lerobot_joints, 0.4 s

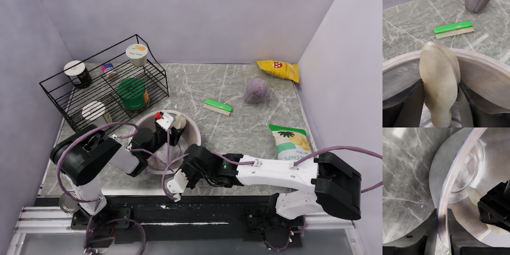R joints 66 81 44 -13 -2 -71, 169 12 101, 24 61 -76, 59 53 61, 15. L joints -38 104 25 74 2 0, 332 39 104, 76 -64 -9, -65 -76 1, 44. Camera -123 8 861, 51 -2 -86, -1 -100 2
{"right_j1.pos": 65.6, "right_j2.pos": 81.0, "right_j3.pos": 43.5, "right_j4.pos": -12.7, "right_j5.pos": -1.7, "right_j6.pos": -70.5, "right_grip.pos": 17, "left_j1.pos": -38.0, "left_j2.pos": 104.0, "left_j3.pos": 24.8, "left_j4.pos": 73.9, "left_j5.pos": 2.4, "left_j6.pos": 0.1, "left_grip.pos": 51}

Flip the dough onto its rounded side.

{"right_j1.pos": 65.6, "right_j2.pos": 81.0, "right_j3.pos": 43.5, "right_j4.pos": -12.7, "right_j5.pos": -1.7, "right_j6.pos": -70.5, "right_grip.pos": 8, "left_j1.pos": -38.0, "left_j2.pos": 106.4, "left_j3.pos": 25.5, "left_j4.pos": 74.0, "left_j5.pos": 2.9, "left_j6.pos": 0.3, "left_grip.pos": 48}
